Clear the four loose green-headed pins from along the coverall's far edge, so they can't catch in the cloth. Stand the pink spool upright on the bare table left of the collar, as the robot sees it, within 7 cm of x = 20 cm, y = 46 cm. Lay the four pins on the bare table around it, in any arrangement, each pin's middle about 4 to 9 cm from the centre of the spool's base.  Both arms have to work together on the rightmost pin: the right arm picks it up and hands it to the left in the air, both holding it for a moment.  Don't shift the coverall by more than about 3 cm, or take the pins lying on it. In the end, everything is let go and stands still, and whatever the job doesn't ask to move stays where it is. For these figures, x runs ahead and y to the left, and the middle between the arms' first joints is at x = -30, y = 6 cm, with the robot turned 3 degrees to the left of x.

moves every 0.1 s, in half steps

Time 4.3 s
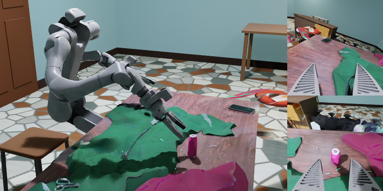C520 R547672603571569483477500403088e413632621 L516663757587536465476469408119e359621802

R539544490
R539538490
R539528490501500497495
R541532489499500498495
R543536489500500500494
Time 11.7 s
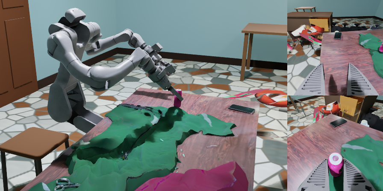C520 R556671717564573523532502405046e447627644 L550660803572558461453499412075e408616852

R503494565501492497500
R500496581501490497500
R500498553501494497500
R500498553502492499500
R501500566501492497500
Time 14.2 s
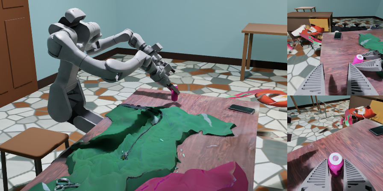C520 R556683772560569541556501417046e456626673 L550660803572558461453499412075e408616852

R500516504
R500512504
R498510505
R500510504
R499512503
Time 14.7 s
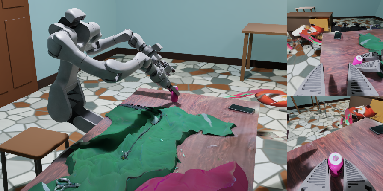C520 R556685772560569541556501417046e456627673 L550660803572558461453499412075e408616852

R499512503
R499508503502498499530
R499506503502500499530
R501504502499500498517
R499504503
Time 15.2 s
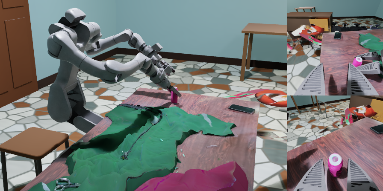C520 R556686772560568542556502417075e455627673 L550660803572558461453499412075e408616852

R499504503
hold
hold
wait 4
R469472479
R438444459
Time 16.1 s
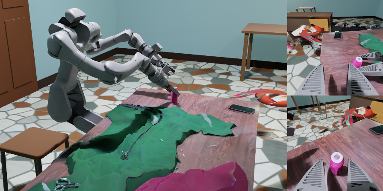C520 R551682771561568542556501417075e455628670 L550660803572558461453499412075e408616852

R446452439494498502500
R463474428488496502500
R478476427488496502500
R491484424485494501495e504484464
R503494420482492502495e508476469
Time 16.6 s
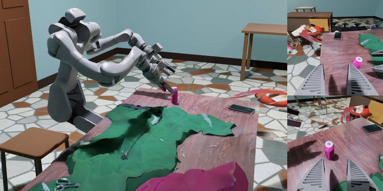C520 R543677755557573537559494420071e454626658 L550660803572558461453499412075e408616852

R504500420480490503500
R505494445485494501500
R505494443485494501495
R501498434482492504495
R503500420481492505500
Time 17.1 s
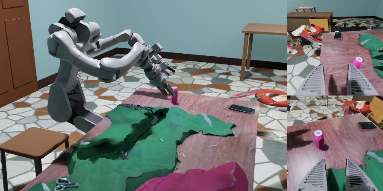C520 R544677741554578531564486425064e456620652 L550660803572558461453499412075e408616852

R503500445486494503500e513450465
R503500444486494503495e511442462
R509488431485492501495
R511488419482492502500
R506496442486494503500
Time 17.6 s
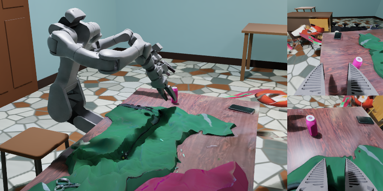C520 R544678725549584524571478433059e458608644 L550660803572558461453499412075e408616852

R505496443486494503500e506444475
R501500427482492504500e505432468
R515484420482492502500
R514484446487494500500
R505492443488494502495
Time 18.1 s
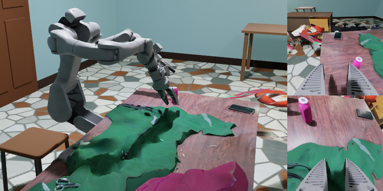C520 R545678712545588517575473440059e459598640 L550660803572558461453499412075e408616852

R502498429485492506495e499438479
R502496418481490507494e499428479
R519478448489494500500
R514482450489494500494
R506494434485492506495
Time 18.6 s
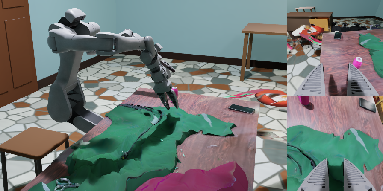C520 R544680695539592508582470451046e458586635 L550660803572558461453499412075e408616852

R506492423483490506500e495442491
R510488452490494502500e496452495
R513482455490494502500
R508490440487490505500
R507492427483490506500
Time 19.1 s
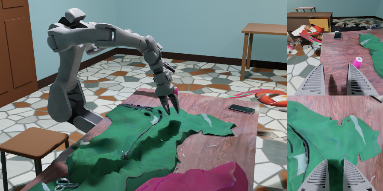C520 R544681679533594499587469462045e457576634 L550660803572558461453499412075e408616852

R509488454491494503500
R509488456491494503495
R507494438487490505495
R507492427485488506495
R507490455491494503500
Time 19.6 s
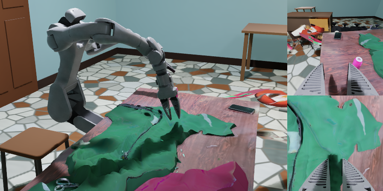C520 R544681664528595491591470472038e456571633 L550660803572558461453499412075e408616852

R508490457491494505494
R505494438486490507495
R507492427484488508500
R508490457491492505500e499498498
R509492456491494505500e499502496
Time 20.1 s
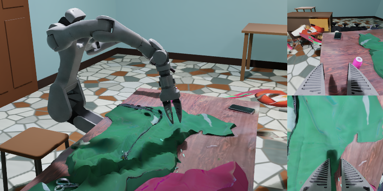C520 R545680651524596484595474482032e455568633 L550660803572558461453499412075e408616852

R505498443490492508500
R502502429486490509500
R505496456491492505500
R507494455491492505495
R505494438488490509495
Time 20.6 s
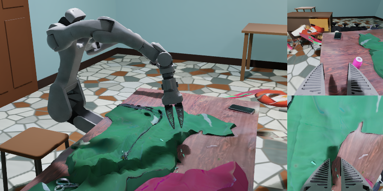C520 R545681635518595475598480493028e455569633 L550660803572558461453499412075e408616852

R505494426487490511494
R505496456492494507500
R503500456492494507494
R501502440489490510495
R501504427487490511500
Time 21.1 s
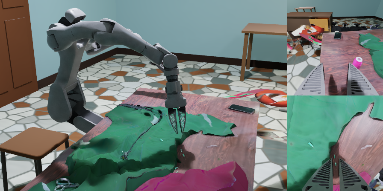C520 R546681619512594467599488502018e456572634 L550660803572558461453499412075e408616852

R503504456492494507500
R505520473493492509500
R507532472489490510500
R506536475489492510500
R505532483493494509500
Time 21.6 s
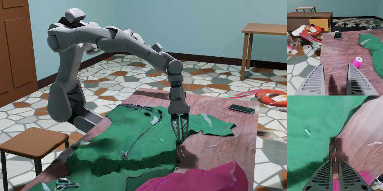C520 R547686611508591460599496509018e459579638 L550660803572558461453499412075e408616852

R503526486495494508500
R501516491496496506500
R499514498
R500514500
R500514500
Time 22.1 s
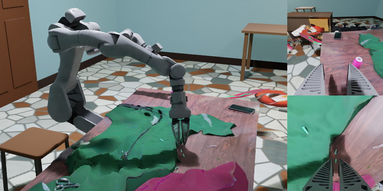C520 R547691609505591458599500512018e461586641 L550660803572558461453499412075e408616852

R502512499
R504512499
R504512499
R503510501
R503506501
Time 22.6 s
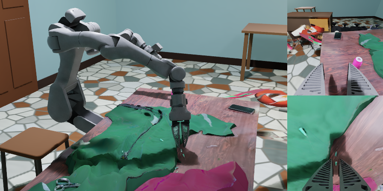C520 R547693609505591458599500512018e461589642 L550660803572558461453499412075e408616852

hold
hold
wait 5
R501506502
R501512502
R499514503498498501495
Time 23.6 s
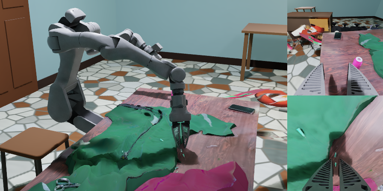C520 R548695609505590458599500512018e461590642 L550660803572558461453499412075e408616852

R499514503499498503495
R498510501
R496510501
R496512501
R496508501
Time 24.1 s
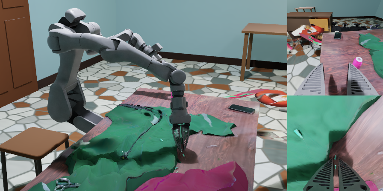C520 R548697609505590457599501513012e462593644 L550660803572558461453499412075e408616852

R498506501e500494500
R498504501
R506498504
R504498505
hold
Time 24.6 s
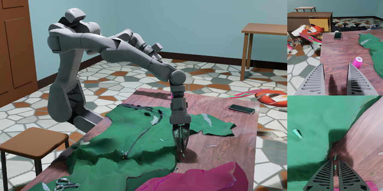C520 R548698609505590457599501514012e462593645 L550660803572558461453499412075e408616852

R497502503
R497502503
hold
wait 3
R501500497
hold
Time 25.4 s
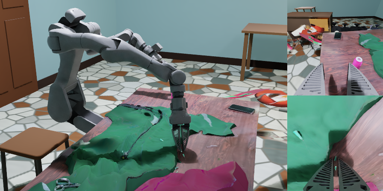C520 R548698610505590457599501513012e462593644 L550660803572558461453499412075e408616852

R500502500
R499506503500500500495
R498504501500500500495
R498502501500500500495
hold
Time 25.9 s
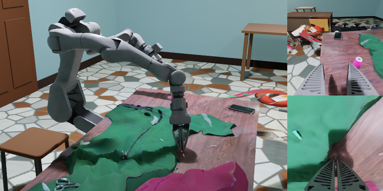C520 R548698609505590457599501513004e462593644 L550660803572558461453499412075e408616852

hold
hold
R498502501500500500507
hold
hold
hold
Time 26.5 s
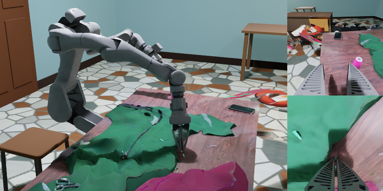C520 R548698609505590457599500513004e462592644 L550660803572558461453499412075e408616852

hold
R500482500
R500460500
R503444497
R506442493
R505462496
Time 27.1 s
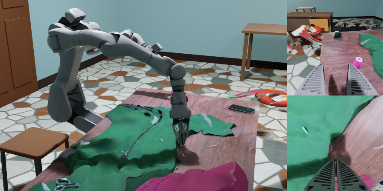C520 R548690609505590457599501513004e462586643 L550660803572558461453499412075e408616852

R504484499
R500496500
hold
hold
R503496501
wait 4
R502470535506484504500
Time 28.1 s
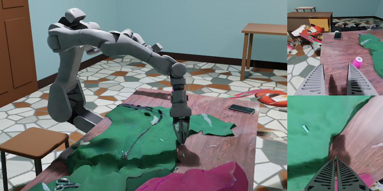C520 R548688610505590458599502515004e462583642 L550660803572558461453499412075e408616852

R505442566511470507500
R507446576510466505500
R505468571508468504500
R502484559506474504500
R503492561506476504500
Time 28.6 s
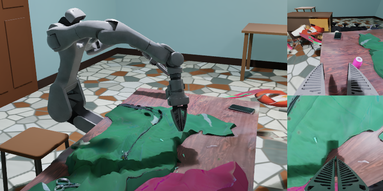C520 R547680628509594467592504538004e460570640 L550660803572558461453499412075e408616852

R501498568505474502500
R500500575505472502500
R500498575505472502500
R500498575505472502500
R499500573505472502500
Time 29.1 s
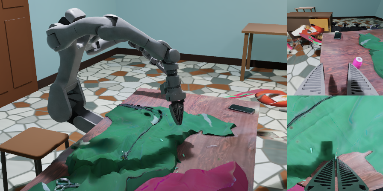C520 R547680644513595473582504556004e460566642 L550660803572558461453499412075e408616852

R500500575505472502500
R499500577504472500500
R498500575504472500500
R498500575504472500500e501500504
R498500575504472500500e503504503
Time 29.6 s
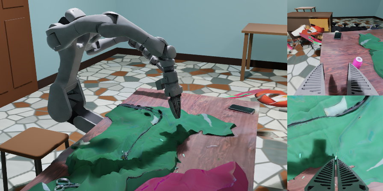C520 R547680665519597482565502576004e461563645 L550660803572558461453499412075e408616852

R492506571504474500500
R493508573504474500500
R494504577504472499500
R496502576504472499500
R496500576504472499500
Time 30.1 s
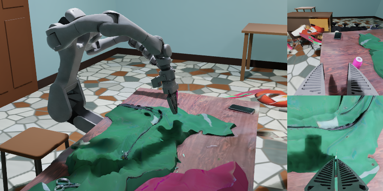C520 R545681683522597490547498588004e462563648 L550660803572558461453499412075e408616852

R496500576503472497500
R495502574503472497500e507510512
R496502576501472497500e509514512
R492508576502472499500
R490508576504472499500
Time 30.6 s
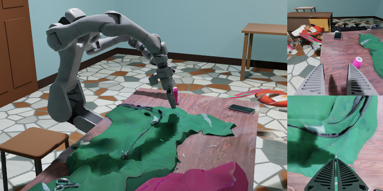C520 R545680701526596498525495597004e464564652 L550660803572558461453499412075e408616852

R492506576503472497500
R492506576502472495500
R490506578500472496500
R490506578500474496500
R493506579502472495500e509520520
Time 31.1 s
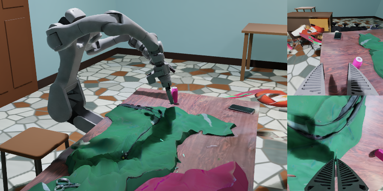C520 R544680720531595506501494600004e465565658 L550660803572558461453499412075e408616852

R492506576502472495500e509524518
R488510572500474496500
R490508576500474494500
R490506578502474493500
R492506577502474493500e508528523
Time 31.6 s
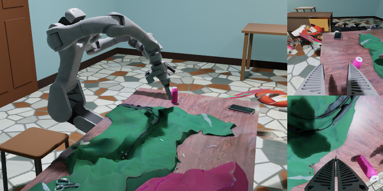C520 R543681736534593513481493598004e467568664 L550660803572558461453499412075e408616852

R492506577499472492500e509534524
R489512570500474494500
R489524570499474492500
R492530571500472489500
R494530560501476491500e504546518
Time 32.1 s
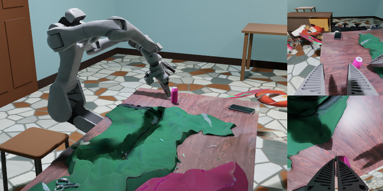C520 R543683756539589522456497590004e468575671 L550660803572558461453499412075e408616852

R500538536499482492500e503554509
R496544525499486496500
R493542522499486498500
R497536514499488496500
R497532510499490496500e499540498
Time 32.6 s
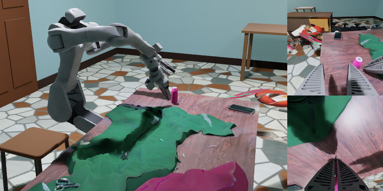C520 R544691762541587526446500584004e469583673 L550660803572558461453499412075e408616852

R500524511500492496500e499542496
R494522507
R494518502
R499514503
R501514504e497530503
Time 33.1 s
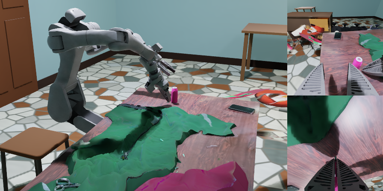C520 R544694763541587528444501583004e469588673 L550660803572558461453499412075e408616852

R501516504e496534501
R496520500
R497514497
R497506499498498501514
R497504499498498501513
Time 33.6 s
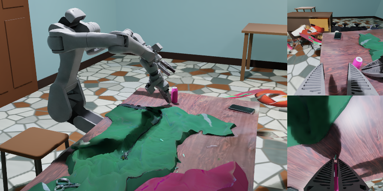C520 R544696763541587527444501583012e468592673 L550660803572558461453499412075e408616852

R498504501500498500508e497512499
Re499512498
R497506497
R497504499
hold
hold
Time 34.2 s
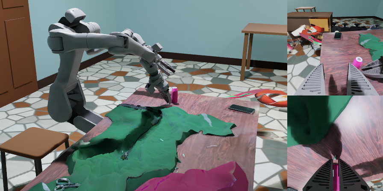C520 R543697764541587528443500582015e468593673 L550660803572558461453499412075e408616852

hold
hold
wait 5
R496456482500510504500
R491414463499520509500
R500420442500526511500
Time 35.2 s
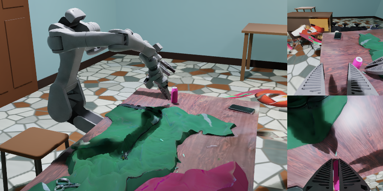C520 R542687759539589524451498587015e468589670 L550660803572558461453499412075e408616852

R505450428497526510500
R505466432497524510500e498494467
R504478435499524509500e496504465
R499498428500524511500
R502502425501524508500
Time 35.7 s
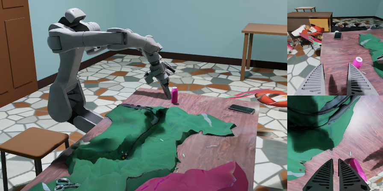C520 R542682742535592514470497595015e468586662 L550660803572558461453499412075e408616852

R506498453501518504500
R505498451500518504500
R503498439500522506500
R508498424500526504500
R508498446499518503500
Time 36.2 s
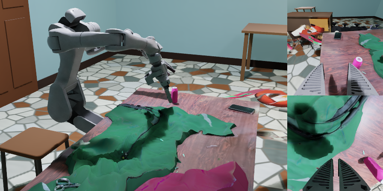C520 R542682729533594508486496599015e466586655 L550660803572558461453499412075e408616852

R505498445500518504500
R504500430498524505500
R506500419497526503500
R503500445499518503500
R505500443499520503500
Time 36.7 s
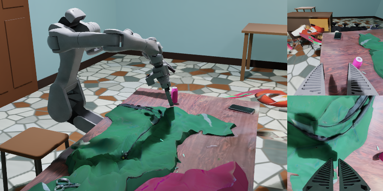C520 R543681715531595502501497600015e465586649 L550660803572558461453499412075e408616852

R504500430497524503500
R504500420497526503500
R505500445499518503500
R505500443497518503500
R504500430497524503500e494478483
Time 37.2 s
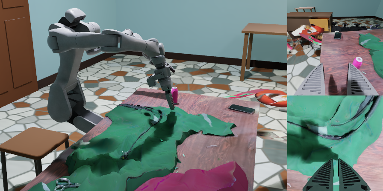C520 R543682700528596495518500598015e463585644 L550660803572558461453499412075e408616852

R506500419496528501500e490472478
R510492447497520499500
R506494447497518499500
R502498431496522501500
R504500420496528501500e492478484
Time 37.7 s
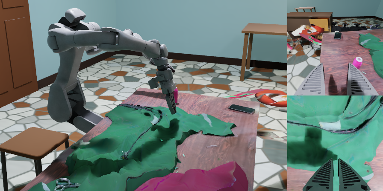C520 R544682684525596487535503593015e461582640 L550660803572558461453499412075e408616852

R505498443497520499500e495472491
R512490446497518497500
R506494436497522499500
R506498419495528498500
R504498441496520500500
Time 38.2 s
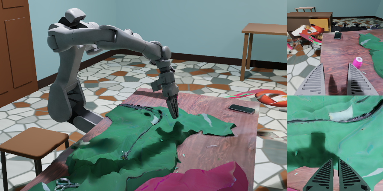C520 R545681667522595479553506584015e459579636 L550660803572558461453499412075e408616852

R503498444496520500500e497476497
R502500431495524498500e496474495
R512490423495526493500
R509492448499518496500
R505496443497518497500
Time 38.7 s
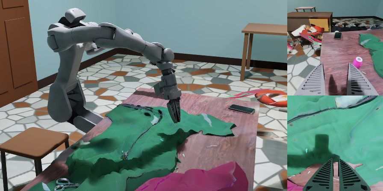C520 R546681653519594473566508574015e457576635 L550660803572558461453499412075e408616852

R502498431495522498500e497486499
R502500418492528496500e498486501
R512492446496518495500
R508494446496518495500
R502498431494522496500
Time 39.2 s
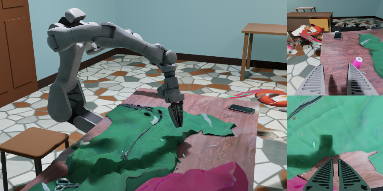C520 R547681638517592466578509562015e457575634 L550660803572558461453499412075e408616852

R500500419494526496500
R498502443497518497500e501492502
R498504443494520496500e501490504
R510492435493522492500
R508494423493524492500
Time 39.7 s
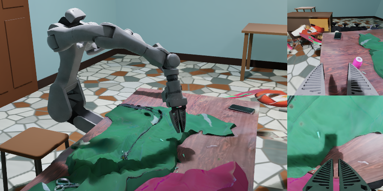C520 R547681622514590459588508546015e457576634 L550660803572558461453499412075e408616852

R499502445496518495500
R498504443494520496500
R500504430493524494500
R499504422493526492500e505514507
R496504448494516496500e505502507
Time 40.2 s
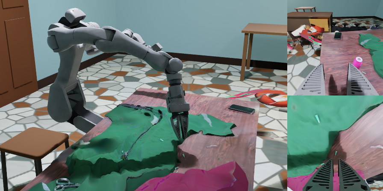C520 R547682606510587452595506530015e458580635 L550660803572558461453499412075e408616852

R509516467493514492500
R511530472493518492500
R505538473493518494500
R502532478496516495500
R500524483496512495500
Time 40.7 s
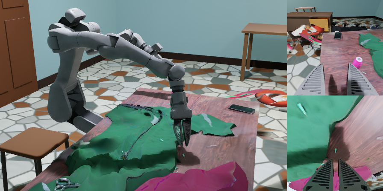C520 R549687599508584447598502518015e460589639 L550660803572558461453499412075e408616852

R501520491497508497500
R501518497
R500516500
R500514500
R504512499
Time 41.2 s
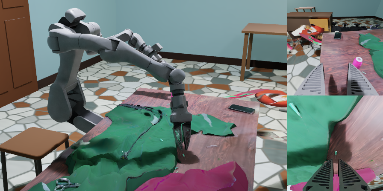C520 R549691599507584446599502515015e460593642 L550660803572558461453499412075e408616852

R504512499499502498500e504502511
R504512500e506500511
R509502501
R506500500
hold
